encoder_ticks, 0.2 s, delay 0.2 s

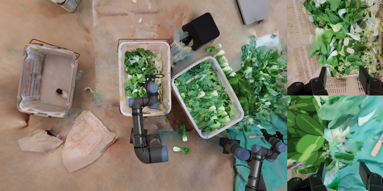R joints -105 -53 -146 -60 87 36, 217 -698 335, 18 -10 -98, -78 -62 -8, 55. L joints -77 -93 -96 -77 97 12, 535 503 462, 3 12 -99, 0 -99 -12, 53. Camera 565 617 2193, -7 -6 -100, 13 -99 5
853,1449,389,1364,3042,2455,55,1167,987,950,1175,3146,2185,53

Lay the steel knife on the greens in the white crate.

656,1208,324,1588,3060,2458,55,1167,987,950,1175,3146,2185,52
